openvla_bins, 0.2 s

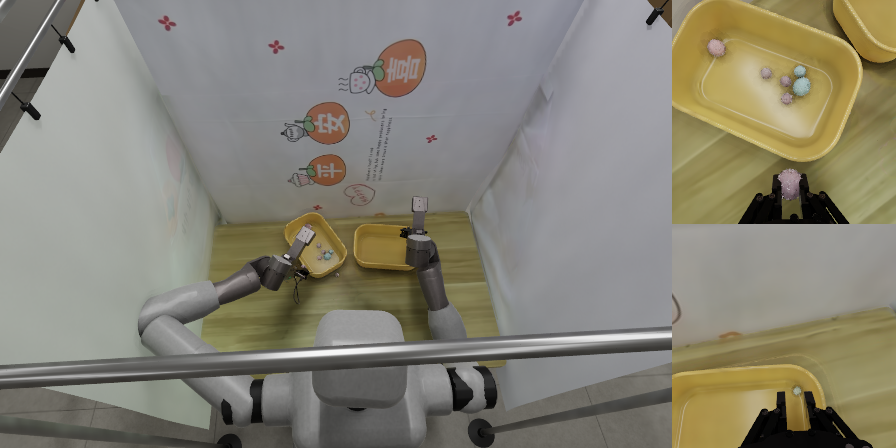R 267 21 1339, 11 -22 97, 99 12 -9, 18. L -116 154 1305, 24 9 97, 85 46 -25, 15. Camera 1295, -2 -53 -85

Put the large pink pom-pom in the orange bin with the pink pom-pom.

126 138 143 124 143 151 62 132 112 143 135 122 110 0
